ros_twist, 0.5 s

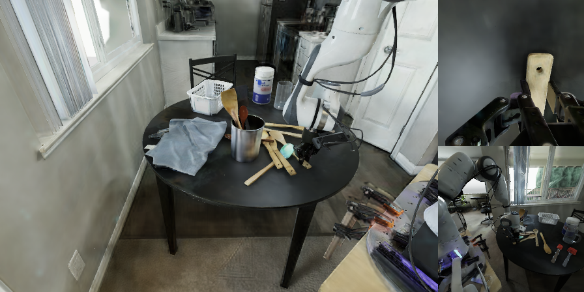R 471 -123 13, 6 -2 -100, 29 96 0, 24. Camera 74 645 616, 65 -51 -56, -61 -79 1

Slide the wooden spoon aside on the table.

twist: {linear: {x: -0.071, y: 0.022, z: 0.006}, angular: {x: 0.00, y: 0.00, z: 0.00}}
gripper: {position: 0.000}
